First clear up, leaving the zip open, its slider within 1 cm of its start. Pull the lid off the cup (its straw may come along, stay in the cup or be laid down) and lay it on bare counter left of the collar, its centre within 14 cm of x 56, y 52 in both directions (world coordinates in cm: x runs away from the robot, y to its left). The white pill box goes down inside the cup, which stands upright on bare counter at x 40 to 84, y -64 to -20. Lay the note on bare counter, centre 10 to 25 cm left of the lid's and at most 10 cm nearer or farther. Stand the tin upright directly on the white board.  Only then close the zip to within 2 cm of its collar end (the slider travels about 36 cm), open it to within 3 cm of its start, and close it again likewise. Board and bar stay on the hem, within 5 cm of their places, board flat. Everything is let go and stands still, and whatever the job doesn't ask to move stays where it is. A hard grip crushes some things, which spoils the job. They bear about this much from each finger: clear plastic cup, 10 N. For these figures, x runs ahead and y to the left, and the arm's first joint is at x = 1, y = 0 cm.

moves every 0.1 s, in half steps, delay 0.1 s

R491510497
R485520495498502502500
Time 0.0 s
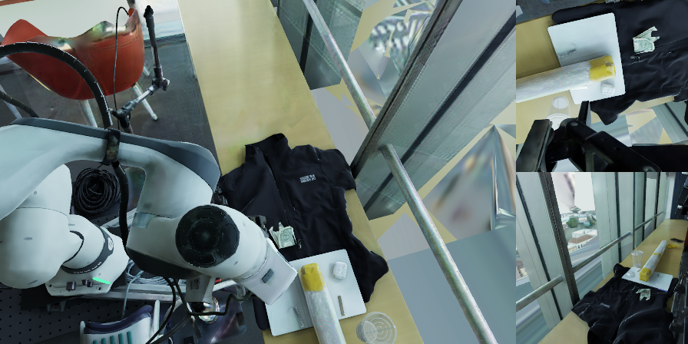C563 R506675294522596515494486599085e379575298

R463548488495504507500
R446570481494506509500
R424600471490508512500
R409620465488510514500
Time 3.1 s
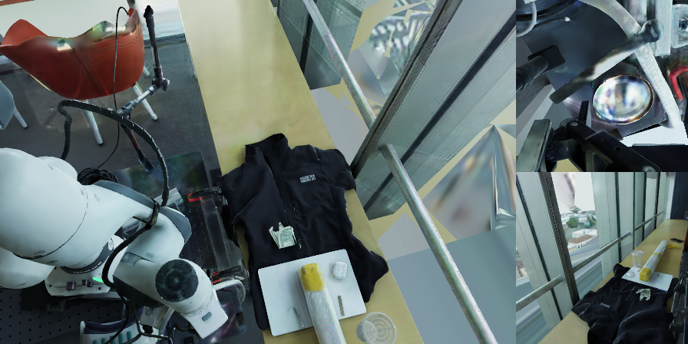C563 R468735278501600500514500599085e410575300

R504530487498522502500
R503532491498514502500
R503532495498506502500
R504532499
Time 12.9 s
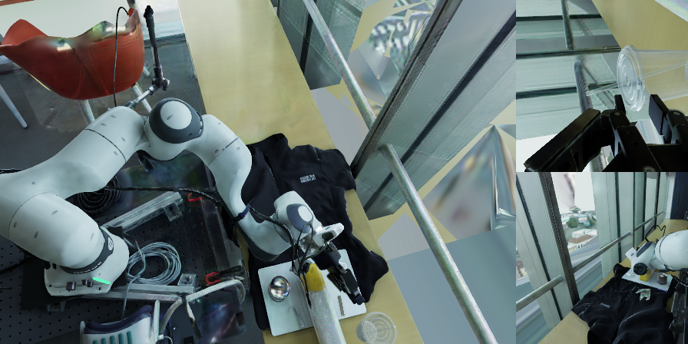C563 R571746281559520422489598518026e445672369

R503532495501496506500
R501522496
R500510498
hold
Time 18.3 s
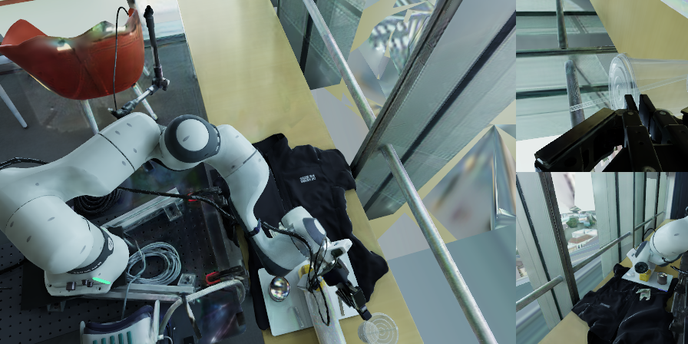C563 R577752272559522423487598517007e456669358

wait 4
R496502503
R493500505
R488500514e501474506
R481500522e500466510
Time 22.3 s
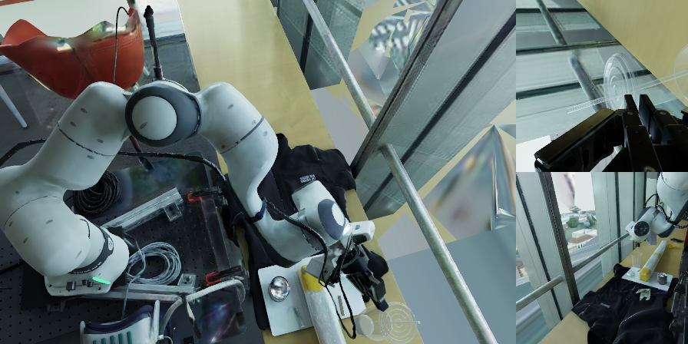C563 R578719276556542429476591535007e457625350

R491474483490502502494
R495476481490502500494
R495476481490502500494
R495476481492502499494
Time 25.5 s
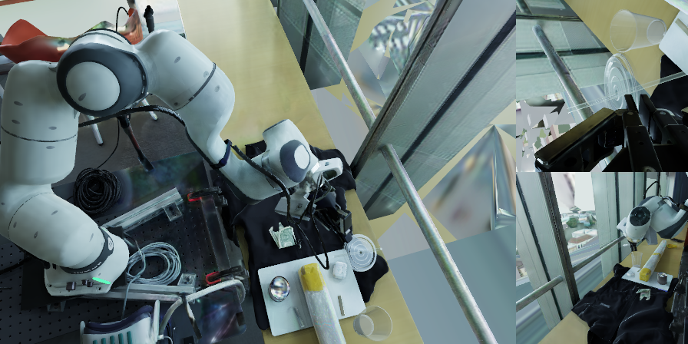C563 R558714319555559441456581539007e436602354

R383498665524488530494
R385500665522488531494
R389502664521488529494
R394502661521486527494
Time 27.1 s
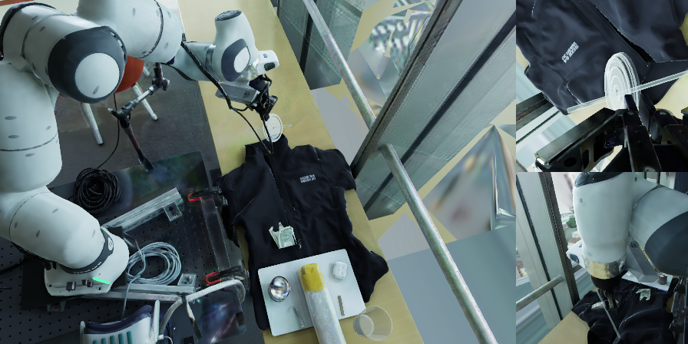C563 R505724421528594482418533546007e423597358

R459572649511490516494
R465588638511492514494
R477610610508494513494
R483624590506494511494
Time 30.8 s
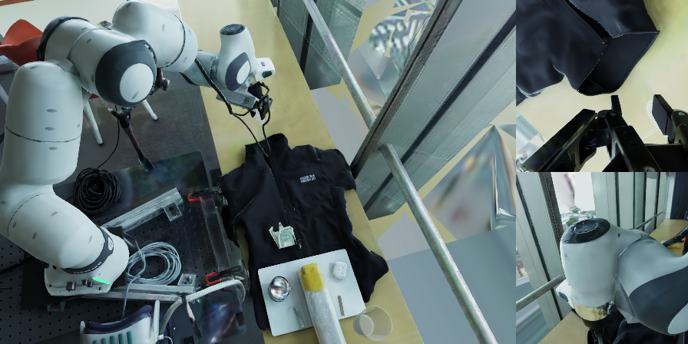C563 R501743431521597490415523547033e430608364

R506480292499510494500
R507486298499510494500
R508492304499508494500
R509502310499508494500
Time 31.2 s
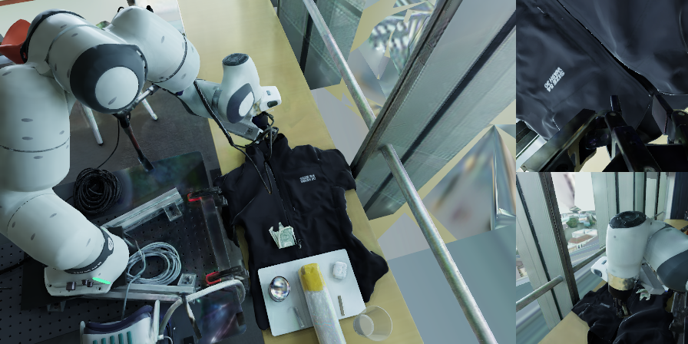C563 R507743402524596487418527551033e430599355

R512510313501508494500
R515520319501510494500
R517526322501510496500
R520534328501508496500
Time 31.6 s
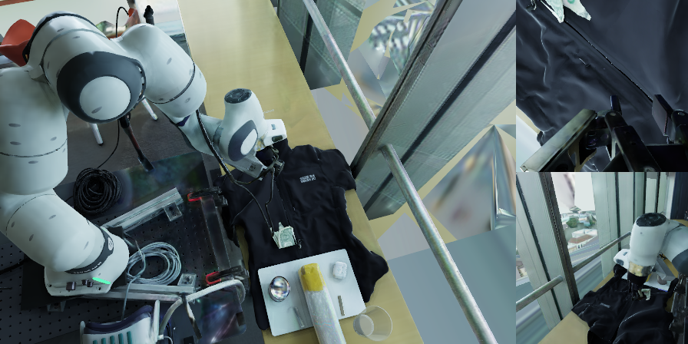C563 R512747375527595486421530554033e433597350

R525544331499508496500e539524493
R526548347499506496500e545536500
R524550362497504496500
R519538399
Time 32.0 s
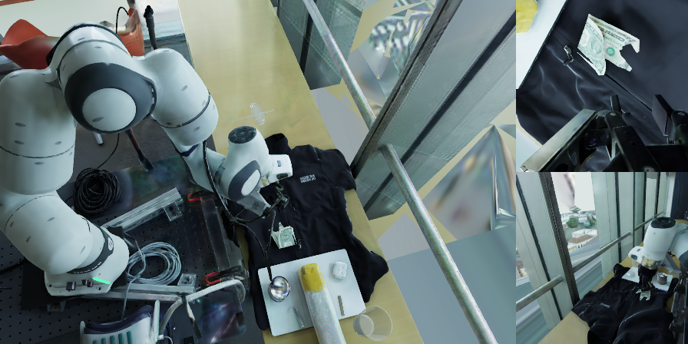C563 R516753350528595484425532558033e439600347

R515528424
R511512457
R508500478
R506494489
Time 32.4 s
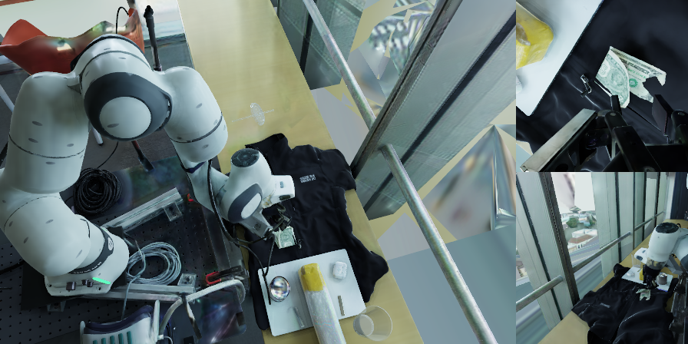C563 R518758339528595484426532559033e445604347

R507492493
R505492493
R505492493
R503494493
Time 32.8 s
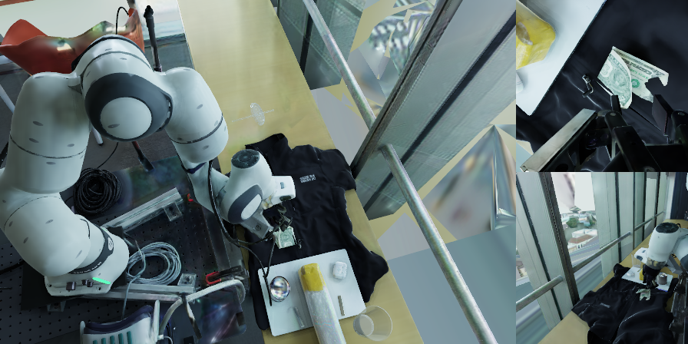C563 R518758339529594484426533558033e445604347

R499494496
R498496498
R496496501
R496498501
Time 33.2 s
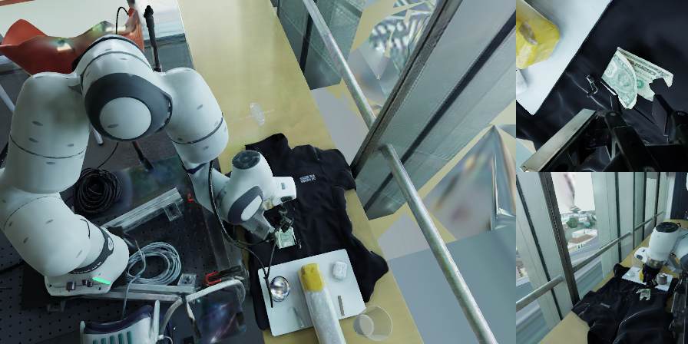C563 R519758338529594484425533558033e445604347

R496498501
R496498503
R496498503
R496498501
R496498501
R496498501
R496498501
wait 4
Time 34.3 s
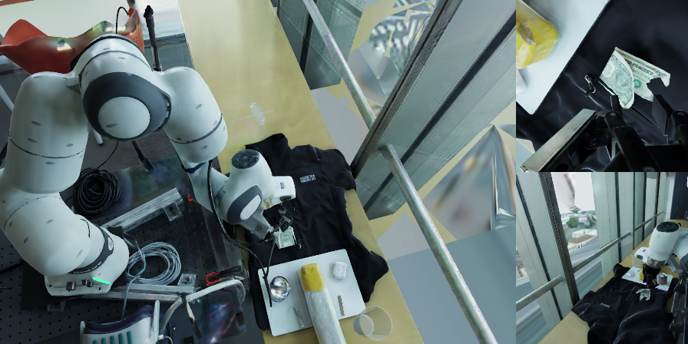C563 R518757338529594484425533558033e444604347

hold
R504506499500502498500
R504512497497502496500
R508526497495502495500
R511540496493502495500
R517556493491504494500
R523568492491504494500
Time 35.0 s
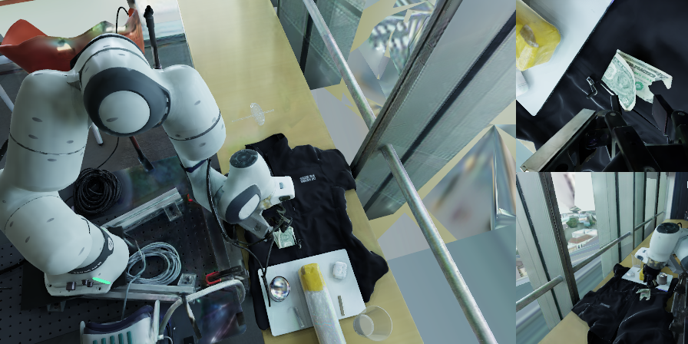C563 R518758338530594482426535558033e444606350

R529566493493504493500
R532562494495502495500
R530550495
R526538497
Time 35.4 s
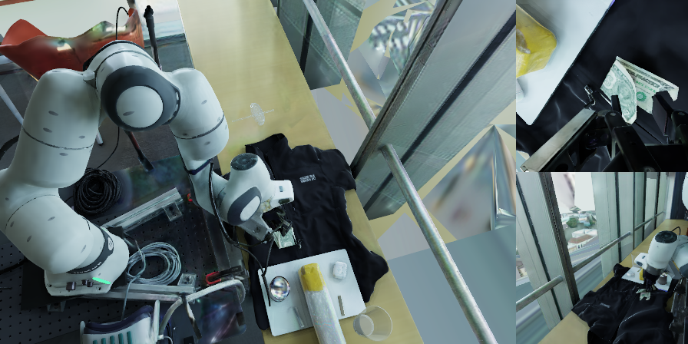C563 R519765336531593478427538557033e445612355

R520528500499502496468
R518522501502502498468
R514520500502504498472
R512520500502504498481
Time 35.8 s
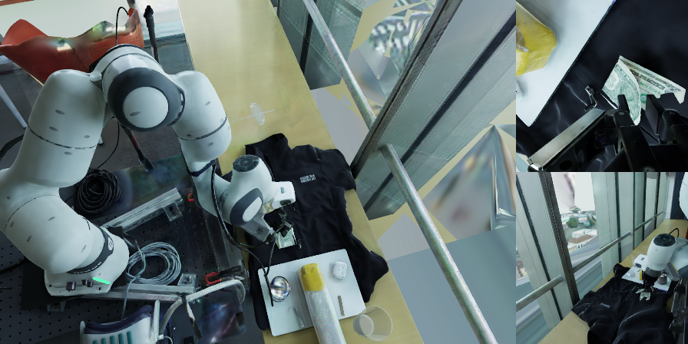C563 R520767336531592478427539556015e446615356

R512520500502504498490
R512518500
R508516501
R504510501
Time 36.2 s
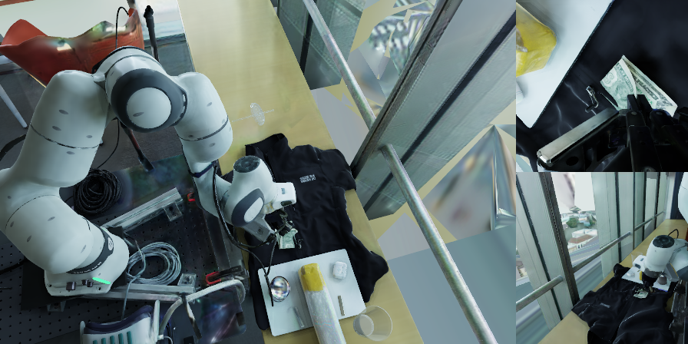C563 R522768336532592477428539558001e447617357

R500506502
R498502502
R496500503
R496500503
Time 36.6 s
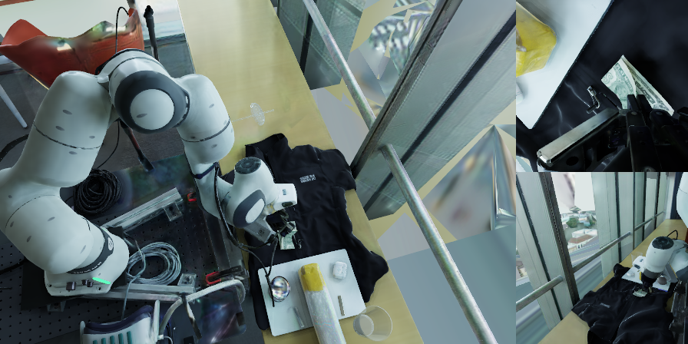C563 R523769336532592477429539558001e447618357

R494494503
R493488505
R486470513
R479452520
R470418536
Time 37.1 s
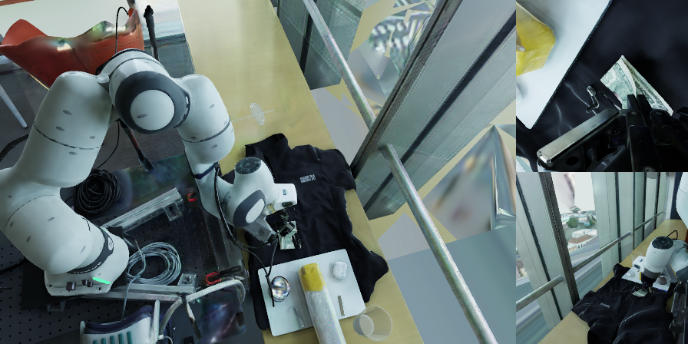C563 R523769336532592478429539558001e447617357

R459390546
R451358557
R444340561
R439344557
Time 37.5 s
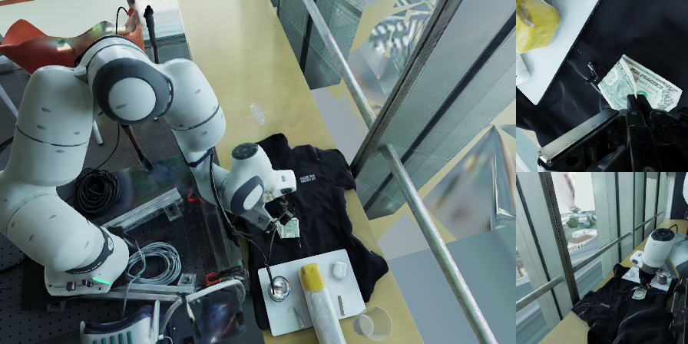C563 R522757344534592479429540557001e440608356

R438356550499502506499
R441392533499502506499
R448420517499502506499
R456454502499502506499
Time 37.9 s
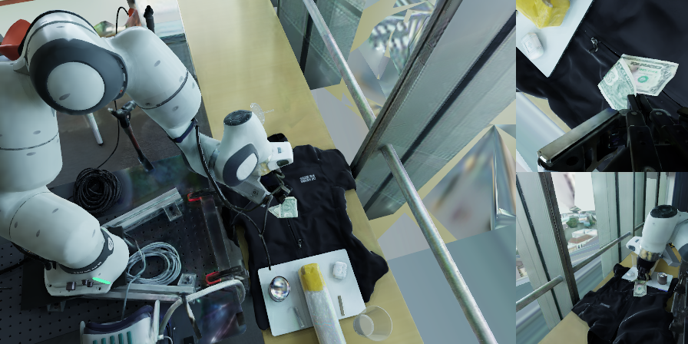C563 R518739354534591479428540557001e428594351

R464474494
R470486489
R474490490
R476490492
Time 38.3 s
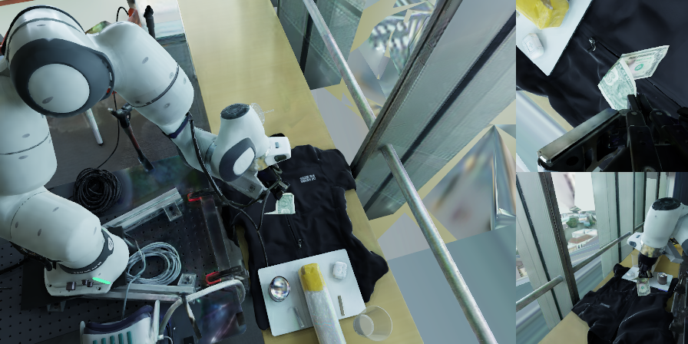C563 R516735354533592479428539558001e425591348

R476488492
R479488496
R484490499
R490494500
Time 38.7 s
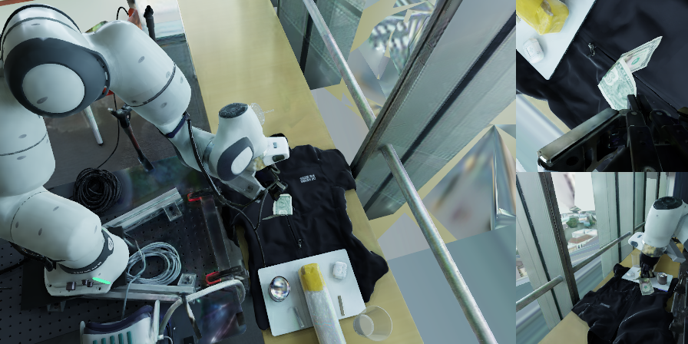C563 R514735353532592478428539557001e424590347

R498496498
hold
R504502499
R504502499
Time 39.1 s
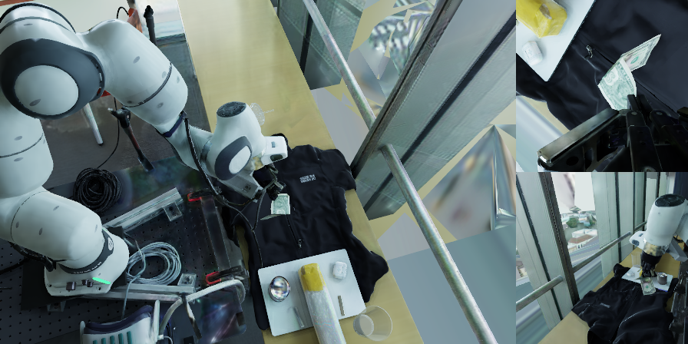C563 R513734353532592478428538558001e423588345

R504502501
R504502501
R504502501
R504502501
R504502501
R504502501
R500502514500494498499
R499500529500490498499
R491494567501476494499
R486490602501466492499
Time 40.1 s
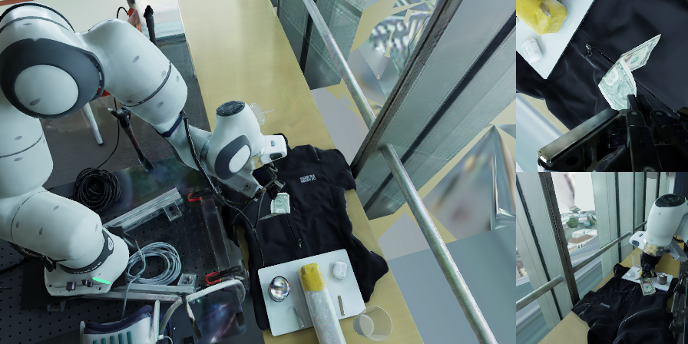C563 R513733355532592478426539555001e422588346

R478486640502452489499
R474484661502444487499
R471484672504438487499
R472484674504436487499
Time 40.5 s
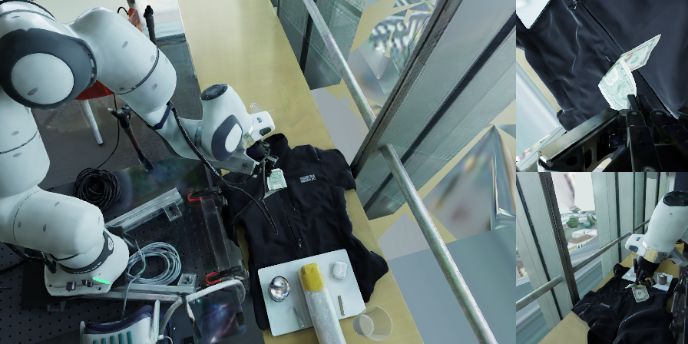C563 R508731375540591488417541537001e417588349

R474488673502436487499
R474490675502436486499
R472492677500434486499
R469496680500434486499
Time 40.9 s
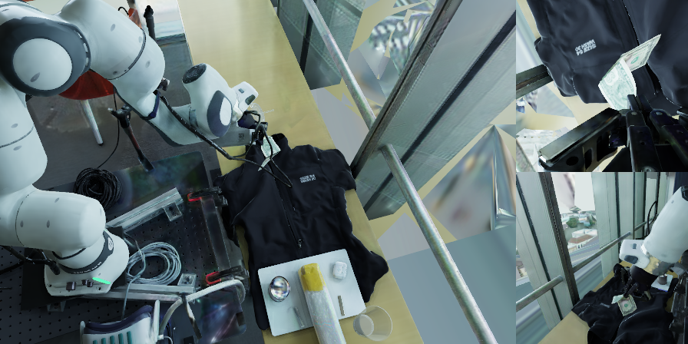C563 R502728401547588503412546511001e412590354

R465500683500436488499
R465502683500436488499
R463504683500438488499
R463506683500438488499
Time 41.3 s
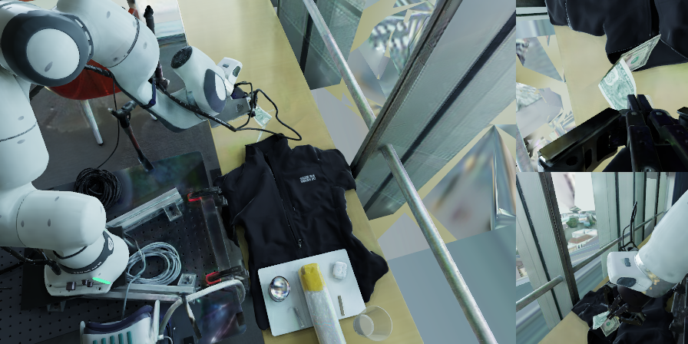C563 R495726428548586518415551485001e410594360

R461510684500440490499
R461514684502442489499
R461518682503444491499
R459524682503446491499
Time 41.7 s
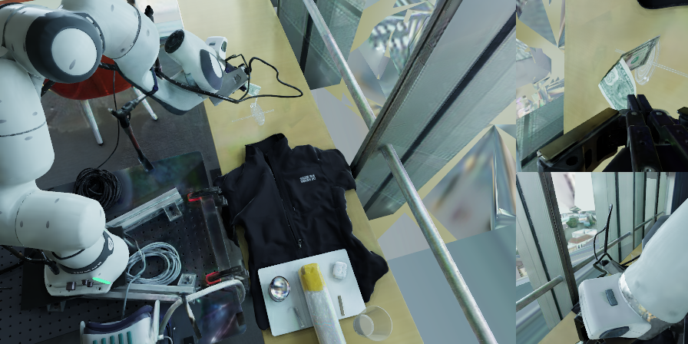C563 R487725454546583532425555463001e411600366

R459544672503448491499
R464562663501452492499
R473596635501462492499
R479624613499470494499
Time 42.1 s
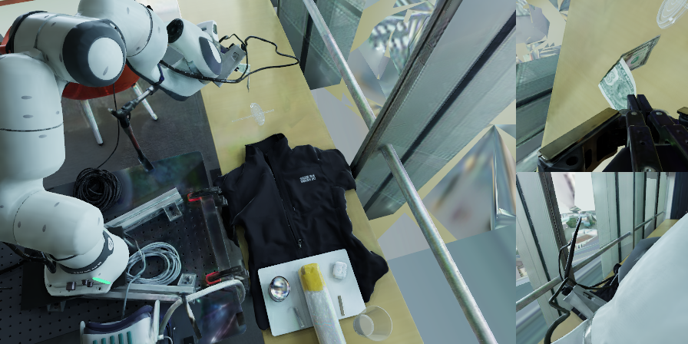C563 R479728478540581543438558447001e416610372

R494646582499478496499
R503656562502482498499
R518646546504488499499
R527634540504490499499
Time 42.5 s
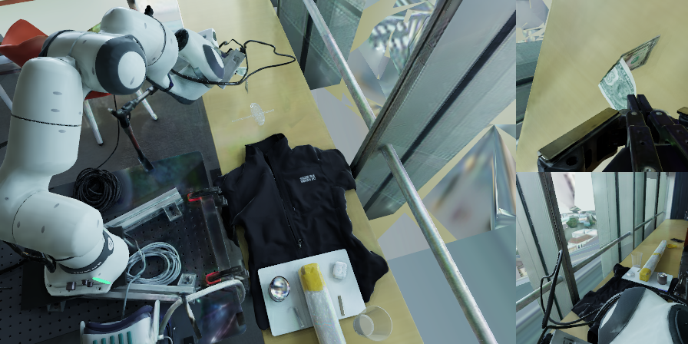C563 R477745487538581544445558441001e419626380

R535612538506492501499
R537598538506494501499
R528592534507494503499
R523590528505496503499
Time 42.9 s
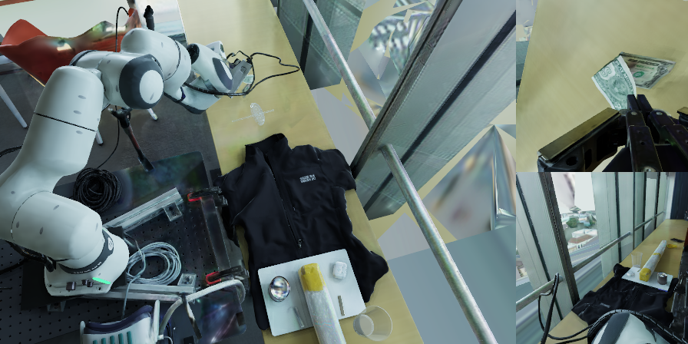C563 R482759490538581545446559440001e423641382

R517578525505496503499
R512568522
R507554519
R504544513
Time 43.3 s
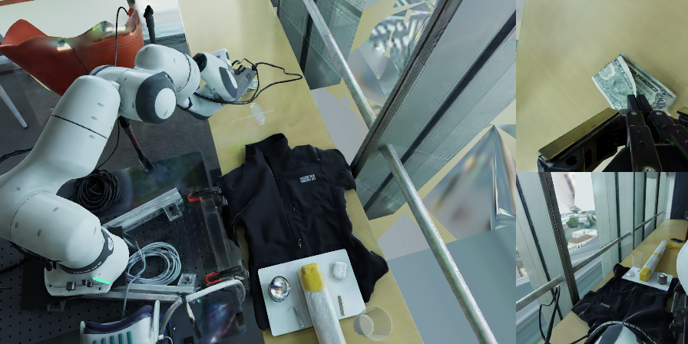C563 R485768493537580546447560440001e427652382

R500532510502498502529
R497526507500498502529
R497522505500498502527
R496520503500498502518
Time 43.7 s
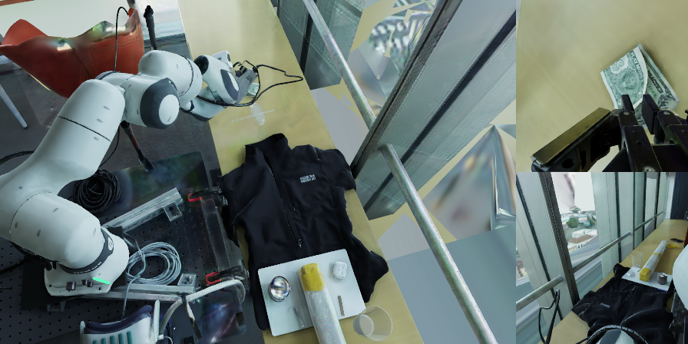C563 R486771494538580547447560440017e428656382

R494520501501498504509
R494522499
R494520499
R498514500
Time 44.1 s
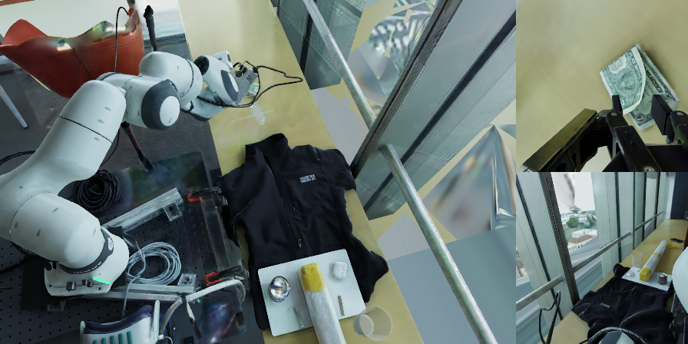C563 R486772494537580547447560440031e428657381

R498506502
hold
R498496502
R498496502
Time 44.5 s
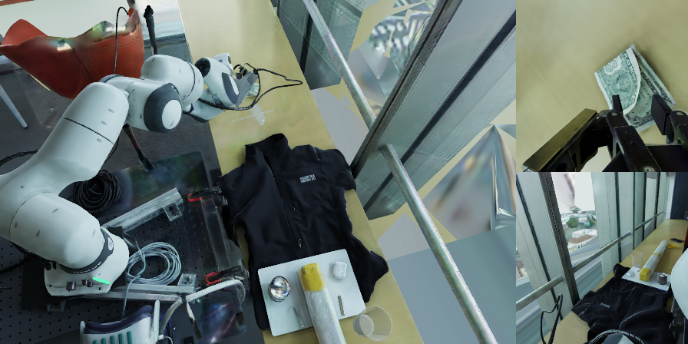C563 R486773494536580547446559440031e429659381

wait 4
R494488491
R489476484
R484446464
R480416443
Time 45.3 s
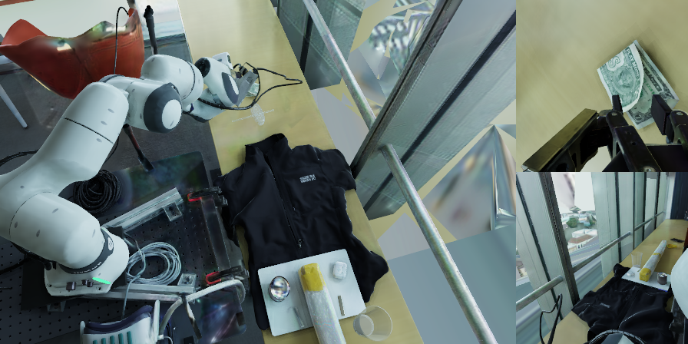C563 R485772495535580549447560440031e428657381

R485382413494506499500
R490358386492508499500
R509358356486514502533
R525368333483518505533
